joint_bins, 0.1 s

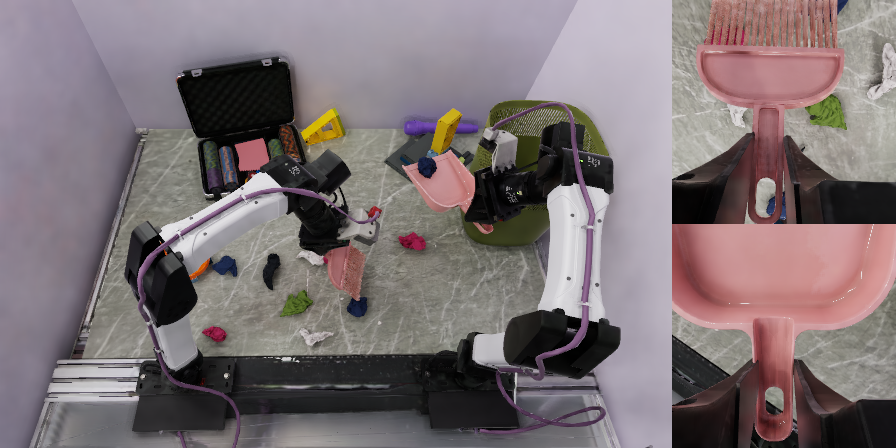R joints -14 77 90 -81 -34 -34, 254 -287 281, 44 48 -76, 50 -83 -23, 26. L joints -48 103 97 -69 19 51, 230 8 183, -7 -41 -91, -98 19 -1, 21. Camera -180 9 947, 52 -3 -85, -2 -100 3

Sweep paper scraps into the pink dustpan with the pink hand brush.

128 124 115 131 127 116 0 128 128 128 128 129 129 0
